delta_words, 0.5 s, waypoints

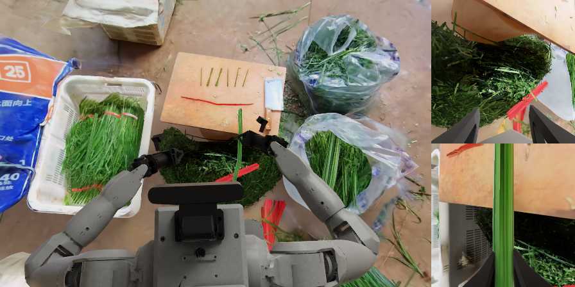R 108 1293 480, -60 67 44, 72 69 -5, 16. L -167 1273 393, 54 70 46, 80 -59 -3, 48. Camera 1367, 0 94 33, 100 0 0

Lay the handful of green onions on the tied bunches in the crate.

R left 63 down 1 near 1 tipleft 1 close 5 L right 80 up 7 near 6 tipaway 1 tipright 7 open 1
